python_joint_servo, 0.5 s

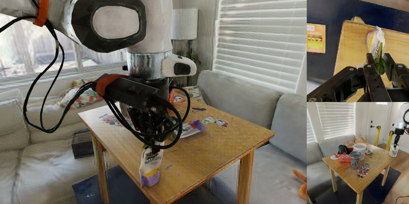R joints -9 -22 -10 -131 -5 110 -19, 409 -158 113, -1 0 -100, -5 100 0, 20. Camera 136 -454 391, 64 67 -39, 71 -70 -3
arm.servo_j([-0.160, -0.380, -0.181, -2.289, -0.081, 1.913, -0.332])
arm.gripper.move(0.020)

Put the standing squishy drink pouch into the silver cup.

arm.servo_j([-0.127, -0.388, -0.043, -2.071, -0.023, 1.687, -0.060])
arm.gripper.move(0.000)
